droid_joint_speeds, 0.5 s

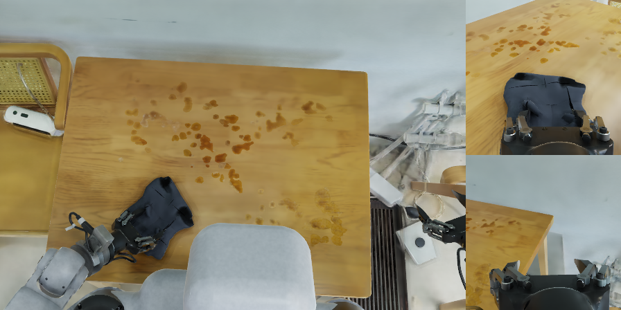R joints -132 53 109 123 51 -33 -52, 296 -442 181, 75 32 -58, 38 -92 -1, 88. L joints 136 -40 -64 -142 -33 22 23, 247 184 19, 52 -53 -67, -71 -71 1, 64. Camera -22 -18 1414, 30 2 -95, 5 -100 0

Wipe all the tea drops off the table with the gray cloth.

[0.00, 0.00, 0.00, 0.00, 0.00, 0.00, 0.00, 0.00, -0.22, 0.42, -0.18, 0.49, -0.16, -0.20, 0.49, 0.35]
